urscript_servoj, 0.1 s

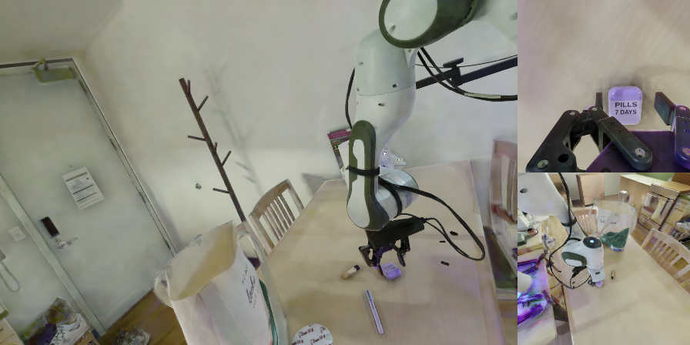R joints -12 29 -7 -140 16 167 22, 428 -174 35, -2 1 -100, 83 56 -1, 66. Camera 258 520 623, 56 -80 -24, -81 -46 -37
servoj([-0.2095, 0.4975, -0.1286, -2.4404, 0.2827, 2.9136, 0.3794])
rq_move(64)

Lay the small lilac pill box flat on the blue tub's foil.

servoj([-0.2392, 0.5393, -0.1014, -2.4297, 0.2880, 2.9738, 0.3418])
rq_move(63)
